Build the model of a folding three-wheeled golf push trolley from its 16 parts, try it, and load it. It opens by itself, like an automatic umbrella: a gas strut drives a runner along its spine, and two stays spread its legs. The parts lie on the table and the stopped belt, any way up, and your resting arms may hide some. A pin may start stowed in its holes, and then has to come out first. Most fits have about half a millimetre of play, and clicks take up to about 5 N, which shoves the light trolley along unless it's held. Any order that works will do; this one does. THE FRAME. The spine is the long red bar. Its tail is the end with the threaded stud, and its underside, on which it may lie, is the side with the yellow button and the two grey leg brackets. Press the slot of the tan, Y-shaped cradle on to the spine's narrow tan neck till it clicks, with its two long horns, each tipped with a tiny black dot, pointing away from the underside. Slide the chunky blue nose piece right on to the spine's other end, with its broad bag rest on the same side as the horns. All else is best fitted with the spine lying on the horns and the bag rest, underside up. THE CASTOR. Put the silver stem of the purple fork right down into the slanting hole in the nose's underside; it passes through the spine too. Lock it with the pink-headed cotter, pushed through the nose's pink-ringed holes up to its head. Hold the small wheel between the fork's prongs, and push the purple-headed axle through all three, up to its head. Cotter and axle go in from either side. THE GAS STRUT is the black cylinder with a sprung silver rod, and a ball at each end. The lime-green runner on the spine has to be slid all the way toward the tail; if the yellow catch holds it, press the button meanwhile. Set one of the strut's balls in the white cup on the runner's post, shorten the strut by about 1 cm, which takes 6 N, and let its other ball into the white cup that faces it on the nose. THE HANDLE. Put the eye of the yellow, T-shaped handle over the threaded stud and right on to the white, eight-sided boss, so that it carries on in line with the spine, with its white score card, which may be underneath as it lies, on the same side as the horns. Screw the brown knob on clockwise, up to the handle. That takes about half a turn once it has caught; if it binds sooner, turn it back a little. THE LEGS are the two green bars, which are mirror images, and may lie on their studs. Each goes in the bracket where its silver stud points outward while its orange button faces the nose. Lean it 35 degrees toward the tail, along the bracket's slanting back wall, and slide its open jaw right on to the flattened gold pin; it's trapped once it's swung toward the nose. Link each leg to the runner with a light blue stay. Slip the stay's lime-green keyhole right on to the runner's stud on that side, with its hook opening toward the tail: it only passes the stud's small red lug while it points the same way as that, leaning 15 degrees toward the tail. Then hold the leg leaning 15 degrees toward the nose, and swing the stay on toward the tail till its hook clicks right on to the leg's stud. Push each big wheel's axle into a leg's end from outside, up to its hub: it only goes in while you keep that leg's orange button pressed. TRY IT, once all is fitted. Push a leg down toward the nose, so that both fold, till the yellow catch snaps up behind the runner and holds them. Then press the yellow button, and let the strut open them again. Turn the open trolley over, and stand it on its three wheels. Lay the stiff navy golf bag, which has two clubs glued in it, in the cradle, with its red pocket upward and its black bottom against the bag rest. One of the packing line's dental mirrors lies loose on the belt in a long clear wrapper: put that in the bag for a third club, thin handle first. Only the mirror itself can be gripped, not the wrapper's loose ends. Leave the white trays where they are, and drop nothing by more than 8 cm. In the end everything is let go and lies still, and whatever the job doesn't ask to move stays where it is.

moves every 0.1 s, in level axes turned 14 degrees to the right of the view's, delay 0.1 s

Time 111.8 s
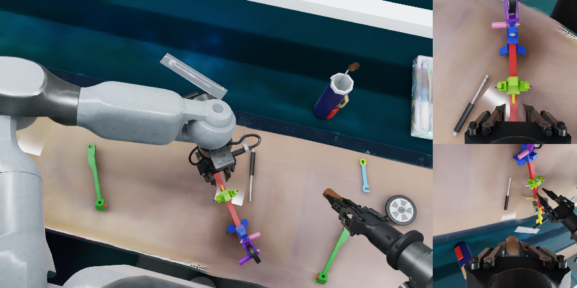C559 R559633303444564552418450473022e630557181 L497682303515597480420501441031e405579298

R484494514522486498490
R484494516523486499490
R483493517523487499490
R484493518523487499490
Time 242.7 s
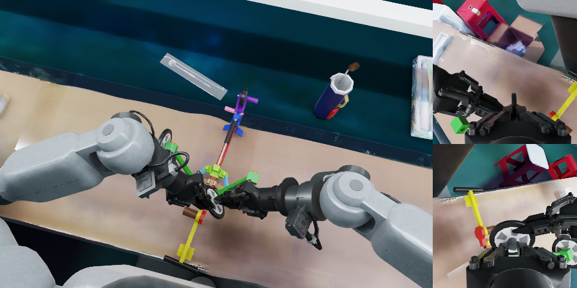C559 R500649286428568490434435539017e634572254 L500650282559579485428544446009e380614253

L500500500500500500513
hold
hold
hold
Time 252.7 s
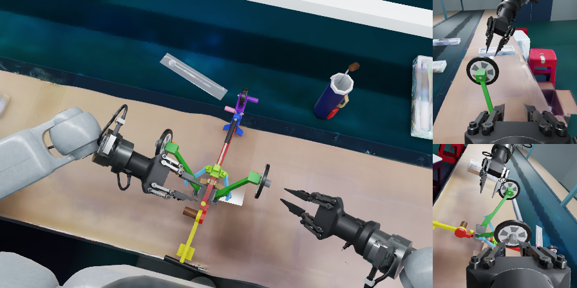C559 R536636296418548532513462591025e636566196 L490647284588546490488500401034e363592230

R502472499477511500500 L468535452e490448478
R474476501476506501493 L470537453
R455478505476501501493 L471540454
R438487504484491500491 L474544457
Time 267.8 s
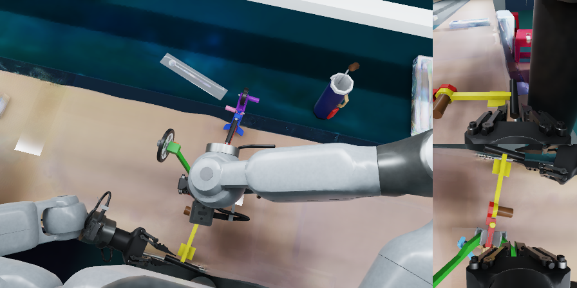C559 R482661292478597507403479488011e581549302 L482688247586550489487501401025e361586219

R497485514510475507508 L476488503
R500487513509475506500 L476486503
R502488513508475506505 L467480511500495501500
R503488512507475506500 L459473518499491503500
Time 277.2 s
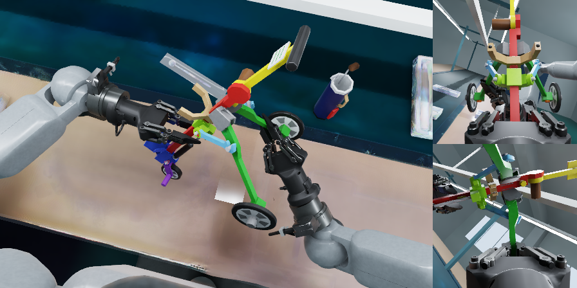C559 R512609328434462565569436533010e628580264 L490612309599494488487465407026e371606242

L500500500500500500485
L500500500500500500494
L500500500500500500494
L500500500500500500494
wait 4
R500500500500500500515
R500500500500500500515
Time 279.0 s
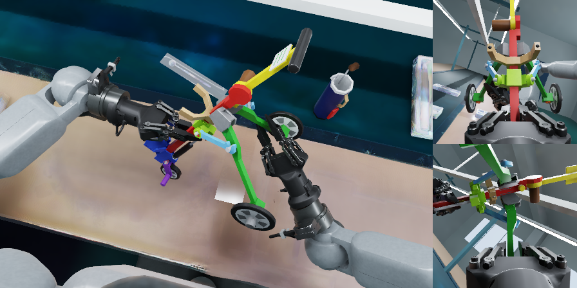C559 R513610325434461564570436533024e629580262 L490613309599494488487464407014e371606242

R519512485
R520502486496500499500e517491463 L496494500502500502490
R523494485492499497500e523479444 L492490500504500505490
R534501484484499495500 L508510498508499511490
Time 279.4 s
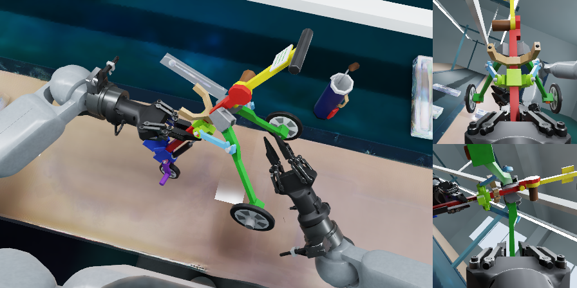C559 R520613318432465565568437537024e634577250 L489612309599496488487466407014e371605242

R542515485477498493500 L526533494511499516490
R546527487475499492500 L538545488511500516490
R547532490475500492500 L541544488511500515490
R544537490475498491500 L541546488510500515490
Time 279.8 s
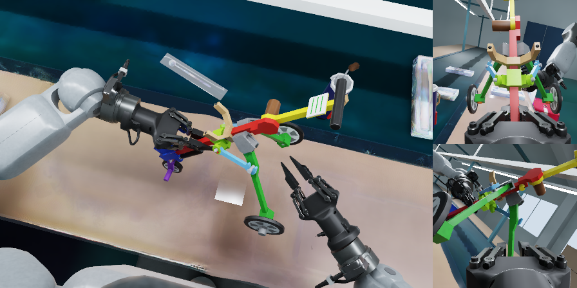C559 R532624310425497566558448563024e640566216 L499626309598520492496479402014e372606244

R541540489475497491500 L541545488510501514490e518524512
R541545489475497491500 L538546489509501513490e520525512
R539545488474497491500 L535546489509500513490
R540542488474496490500e498498494 L524542492507500511490
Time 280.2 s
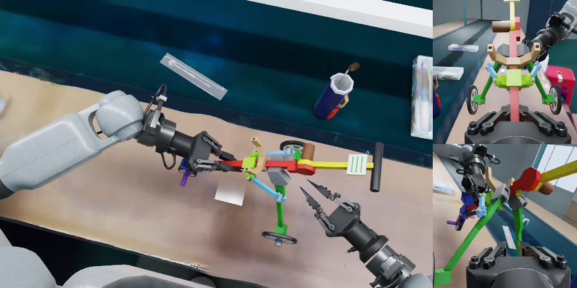C559 R547642304423531555547471583024e637561199 L513647306591541497500493400014e378614249

R540537489475495491500 L517535493505501507490
R541524495480497493500 L507527498503500504490
R539514497483497494500 L503521499
R532505499489498496500 L501512500
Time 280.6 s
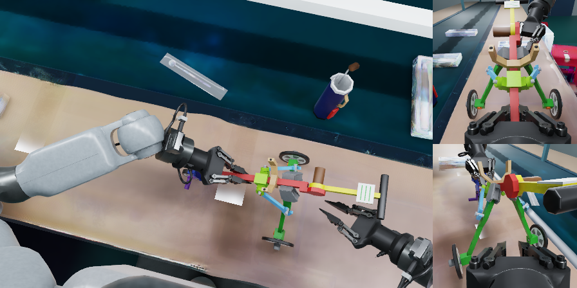C559 R563656299425556534540497592024e637561199 L519660304587549499500499400014e382618251

R524498503496499498500 L500506499
R512498502 L500502500
R505498503 L500502500
R500498502 L500502500
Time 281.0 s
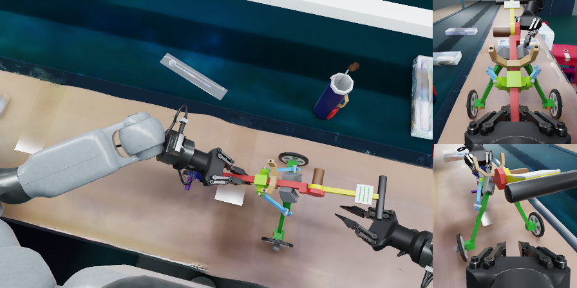C559 R571656298426561529538503592024e637561200 L519661304587549499500499400014e382618251

R500498502 L500502500
hold
hold
hold
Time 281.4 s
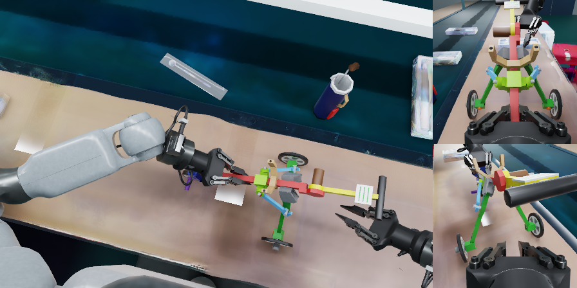C559 R571656299426561529538503592024e637561200 L519662304587549500500499400014e382618251

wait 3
L501504501501500497490
L501508501501500495490
L499510501500499496490
L499508501500499497490
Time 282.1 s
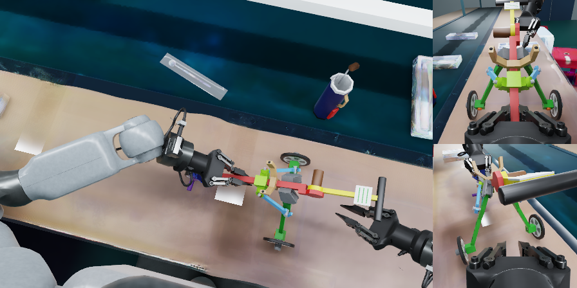C559 R571656299426561529538502592024e637561200 L520663304589545500500501400014e382619250

L499506501500500497490
L499506502
L500505501500500498490
L501505500
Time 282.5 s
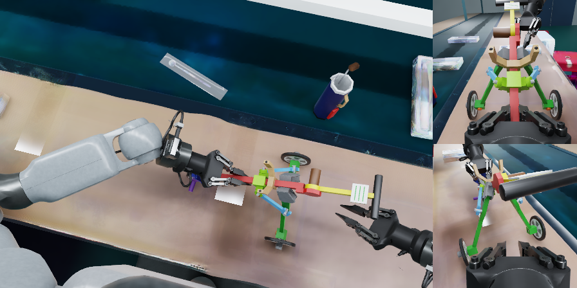C559 R571656299426561529538502592024e637561200 L520665305591542501500501400014e383620248

L500506499
L500505500
L500503500
L499502500
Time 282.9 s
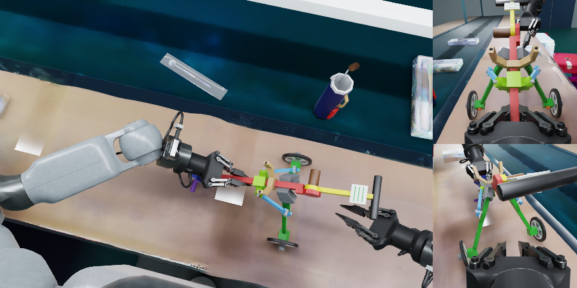C559 R571656299426561529538502592024e637561200 L520666304591540501500501400014e383621248

L499502500
L499502500
L499502500
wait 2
R505490506504502499500 L500501499500500501515
R511479512508503497500 L500501500500500501515
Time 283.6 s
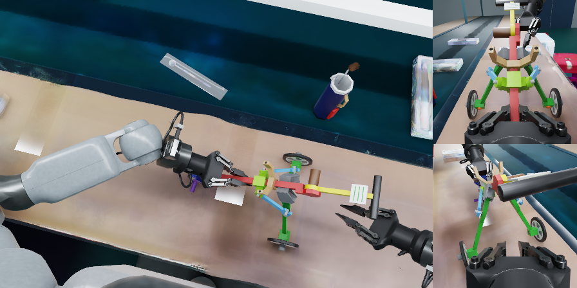C559 R571655299426560530538502592024e637561199 L520667305591541501500501400015e383621248

R514478534512505495510 L500500500500500500513
R515481554514507494510
R509488565509508494518 L491497500
R505495569505509495513 L482493500
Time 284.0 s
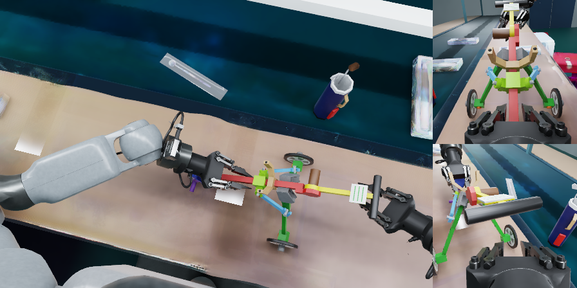C559 R577648315434560545546485587034e637562200 L520667304591541500500501400028e382620247

R496499571500509495518 L476491501
R493503570494510495512 L477490501
R485503571489510495519 L475489500
R482506571485511494514 L473488501
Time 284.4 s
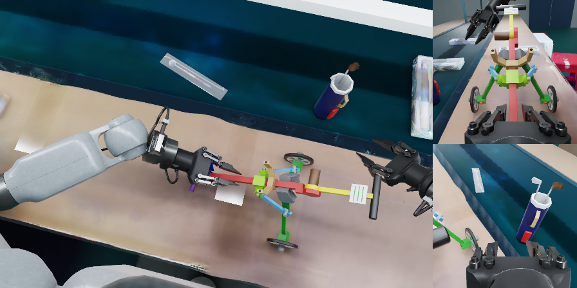C559 R579650342448568551560486579054e639567220 L511663304591541500500501400028e377614244

R473510568482510493512 L460490500500496502500
R469514564479509493505 L448491499499493504500
R466518552486505496500 L440496497499492506500e473457464
R468521541493501498500e469493564 L439499497499491506500e476452464
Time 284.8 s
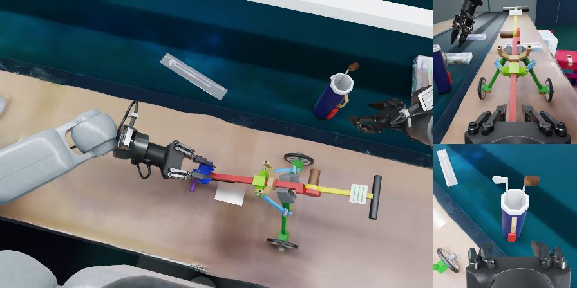C559 R571655367462585537571501570068e633571254 L493660304590544506506500400028e368601235

R482525521496500498500e479493538 L437503495499490506500
R489519514 L436506495499489507500
R496510506 L437507494498489508500
R499506501 L437507494498490508500
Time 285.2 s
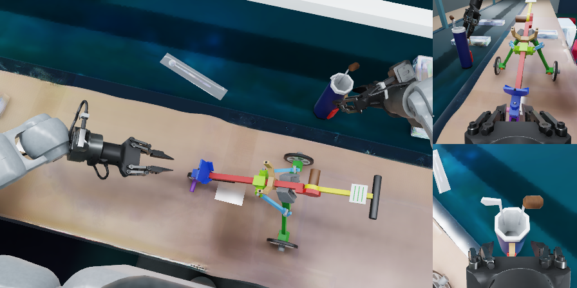C559 R564662376464587534572503569068e625569270 L466661303584552518521500402028e360577224

R501503500e497488504 L439505493498491507500
R500503500e497485505 L439504494498491506500
R503500501 L447501497498493505500
R501499502 L456499498498495504500e507463503
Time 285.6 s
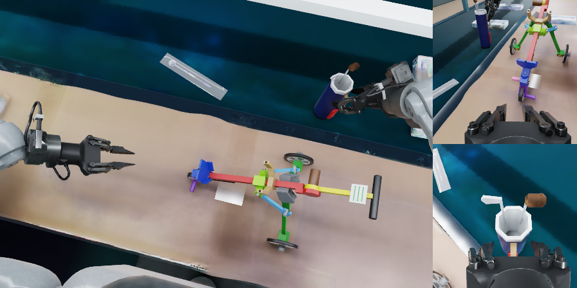C559 R564663376464587533572503569068e624566271 L442661301576559527533500406028e360554220

L469497499499497502500e506473505
R501502499e497485504 L477498500
Re497485504 L489499500
R502498501 L495501500
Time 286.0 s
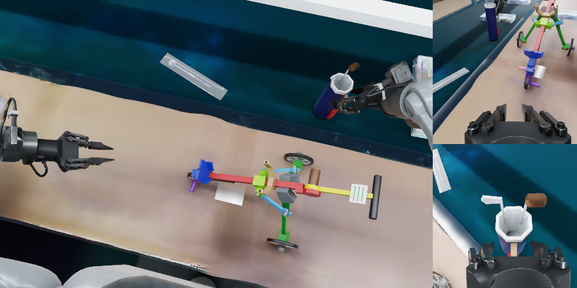C559 R564664376464587533572504569068e624565272 L431660301574561529537500407028e361544221

hold
hold
hold
hold
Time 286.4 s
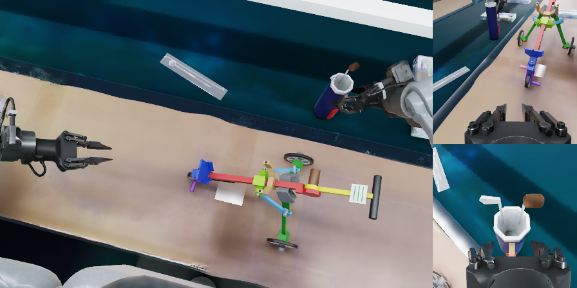C559 R564664376464587533572503569068e624563272 L430660301574561529537500407028e362544221

hold
hold
hold
hold
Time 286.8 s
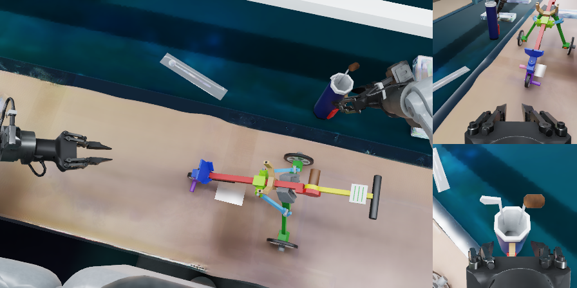C559 R564664376464587533572503569068e623563273 L430660301574561529537500407028e362544221

R497507503501500501500
R495513506502501502500
R495520505
R494520505501501501500e493501510
R493517505502501502500e493499510
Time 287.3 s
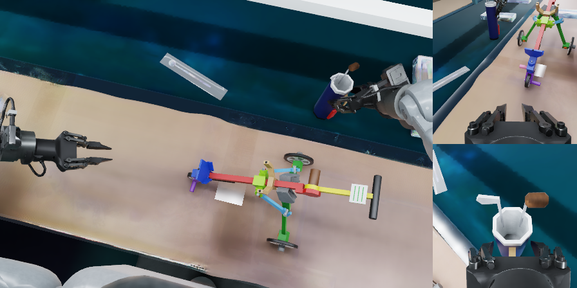C559 R562668378462585536573503569068e622565274 L430660301574561529537500407028e362544221

R497516503
R500509503501500500476
R500505500500500500476
R502502499500500500483
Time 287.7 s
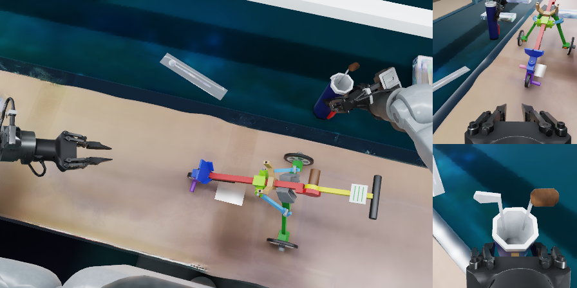C559 R559672380461584538573503569058e620565277 L430660301574561529537500407028e362544221

R502502499499500500490
R502502499499500500490
R502502499500501499490
R502491499
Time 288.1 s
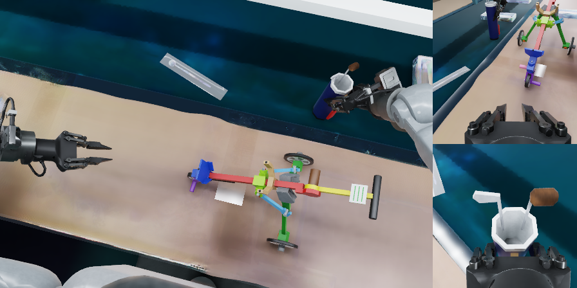C559 R560672380461584538573503569054e620565277 L430660301574561529537500407028e362544221

R501481498
R500473501503495499490
R499470503507491497490e503481494
R499474500511485494490e505480491
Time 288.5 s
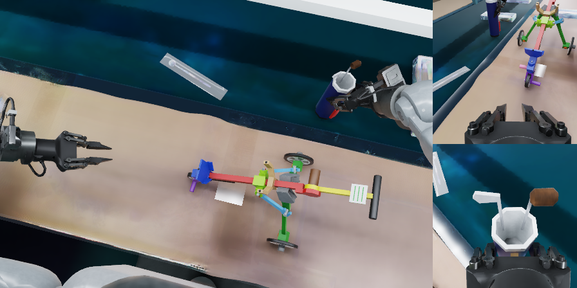C559 R560666379462584538570500572054e622562275 L430660301574561529537500407028e362544221

R498477497514479492490
R497480494515477491490
R497482492515477490490
R494483490515478490490
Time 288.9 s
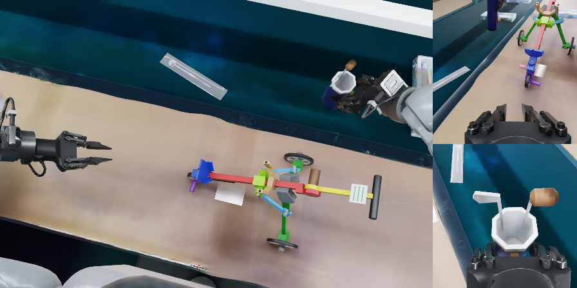C559 R559659377460581542543476587054e624556271 L430660301574561529537500407028e362544221

R493484490515478489490
R492485489514478489490
R492485489514477489490
R492485488514477489490
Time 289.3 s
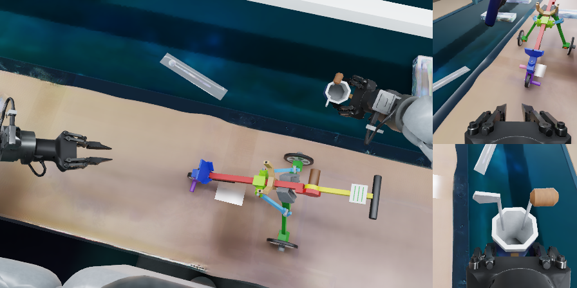C559 R556654373458579545507453588054e627553266 L430660301574561529537500407028e362544221

R492486487514478489490
R490486487514478488490
R489486486514478488490
R487486485513477488490
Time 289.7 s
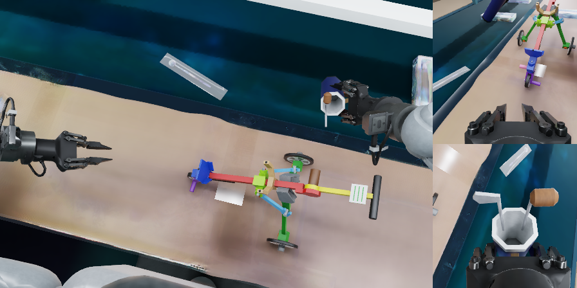C559 R553650367457577546469439573054e629551261 L430660301574561529537500407028e362544221

R487487484512477488490
R486486484512477488490
R486486484513477488490
R485486483512477488490
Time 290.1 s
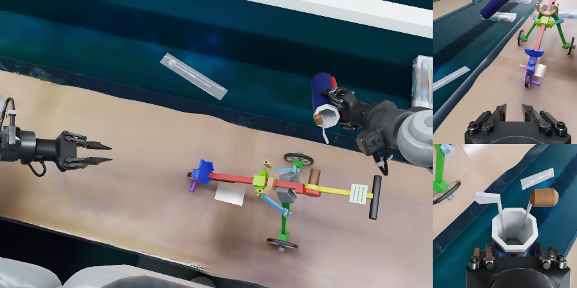C559 R549646360456578545436438545054e630548258 L430660301574561529537500407028e362544221

R484487481511476488490
R483486482511476489490
R484487481511476489490
R483488480511475488490
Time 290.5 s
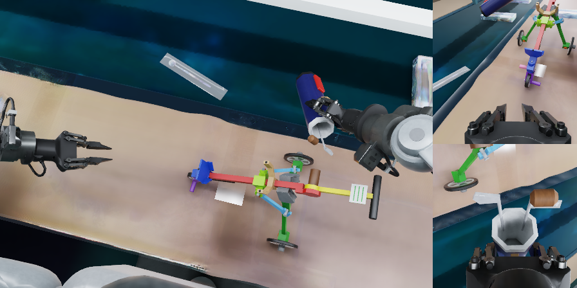C559 R543642352455579542415447508054e630546255 L430660301574561529537500407028e362544221

R481488479510475489490
R480487479509475489490
R480488478509475489490
R478487478509474490490
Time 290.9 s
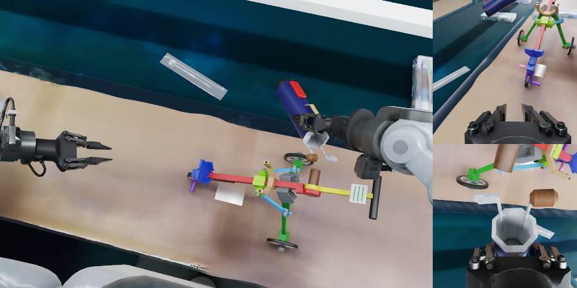C559 R536639343455582536412464470054e630543255 L430660301574561529537500407028e362544221

R477488476508473490490
R477488476508472491490e487474507
R477488475507472491490e483468509
R479490474507472491490
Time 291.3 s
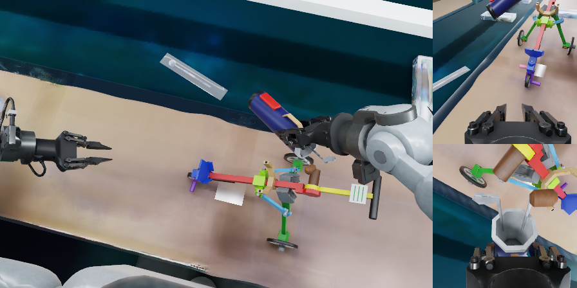C559 R527635333454584527427481434054e627537257 L430660301574561529537500407028e362544221

R477491473506472492490
R476493471505472494490e474465511
R474493471505471495490e468460512
R478496469504470494490
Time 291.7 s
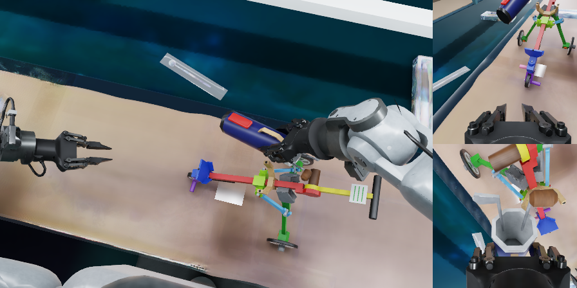C559 R518632322453587515459493409054e619526261 L430660301574561529537500407028e362544221

R476498468504470495490
R476503469503478497490
R477509467501486499490
R487515476500493500490
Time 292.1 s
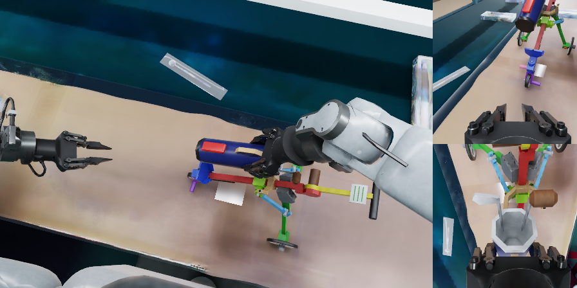C559 R509632310454589502492499400054e610518266 L430660301574561529537500407028e362544221

R496517486e492499508
R499511494e494498505
R500504496
hold
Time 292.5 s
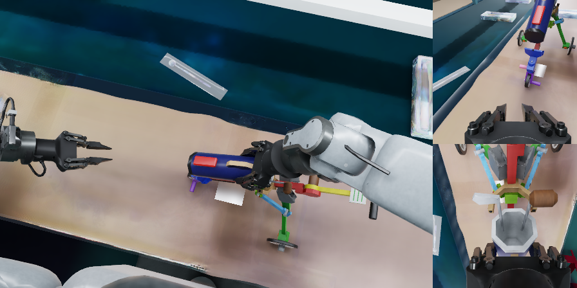C559 R507637305454589501496499400054e608518269 L430660301574561529537500407028e362544221

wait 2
R503506499
R507513499501499499490
R509518499
R507518499
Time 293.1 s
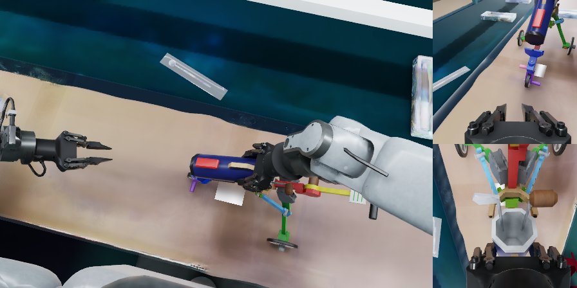C559 R508640305455589501497500400054e608519270 L430660301574561529537500407028e362544221

R505512499
R504509499
R504509501
R505510500
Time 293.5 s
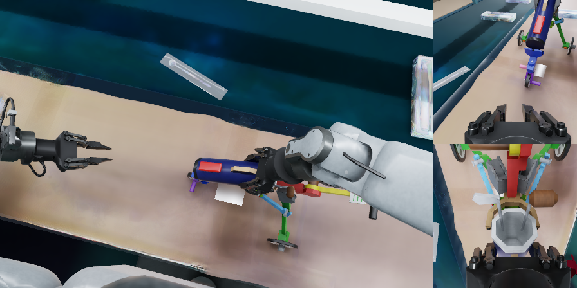C559 R510645304455589501498500400054e608521271 L430660301574561529537500407028e362544221

R504508501
R502507502
R502507502
R502506501
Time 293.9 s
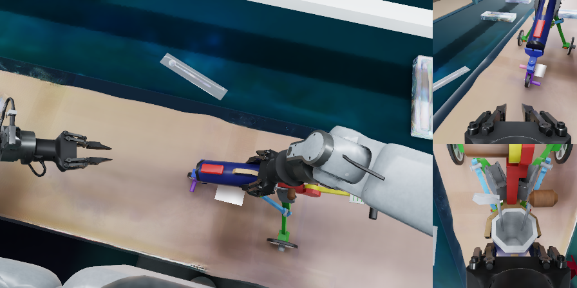C559 R511648304455589501498500400054e608523273 L430660301574561529537500407028e362544221

R500505501
R499504501
R499503501
hold
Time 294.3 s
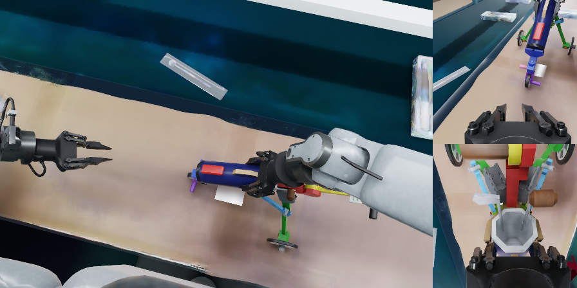C559 R511650304455589501497500400054e608524274 L430660301574561529537500407028e362544221

hold
hold
hold
R500500501500500500514 L498491503499495500500
R500500501500500500509 L495482506498490500500
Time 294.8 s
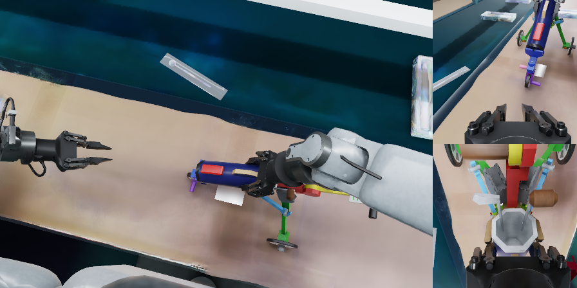C559 R511650304455589501497500400054e608524274 L430660301574561529537500407028e362544221

R500500500500500500507 L498482515496482501500
L503487524495476500500
R505490500 L510493529495474499500
R510481500 L511498533494473500500
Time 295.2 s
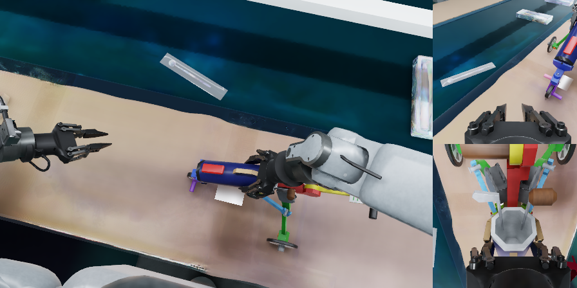C559 R511650304455589500498499400063e608523273 L427655310560564547565495424028e364536219

R513475502 L516500537494474499500
R513474502 L518502539495475498500
R514472502 L518505541495474498500
R516470502 L518506543496474499500
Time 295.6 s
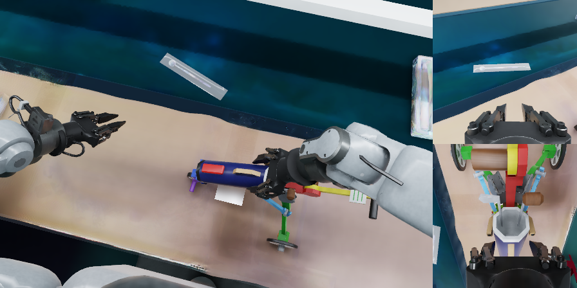C559 R516641304455589500498499400063e613520264 L430657326537570561590489458028e361552221

R530463503496505503500 L520506544496474499505
R543457505491511506500 L520507545496473498505
R555458515491514508500 L518508547497473498500
R560462517491512508500 L517512547496473498500
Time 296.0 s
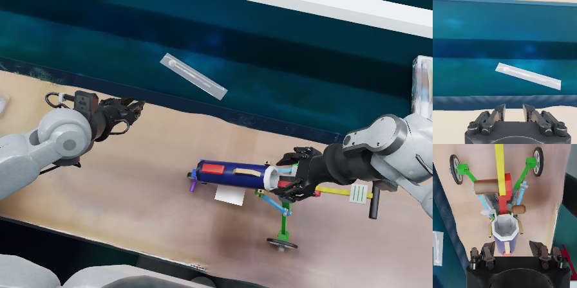C559 R530626303451587494491488401063e621521249 L435662343510575565599489499033e366597230

R564469521496508506500 L517517546495473498500
R565474522502503503500 L515519545494472499500e557541566
R566479522508495500500 L514522544494472499500e557524565
R567483524513490498500 L512523544494473500500
